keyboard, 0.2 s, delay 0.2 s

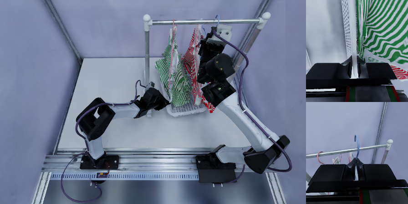R 214 422 539, 23 -31 92, 97 1 -24, 4. L 66 858 499, 56 56 61, 66 -75 7, 14. Camera 951, -2 86 51, 100 2 0

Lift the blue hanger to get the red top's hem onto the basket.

R> d1 x4 L> x14
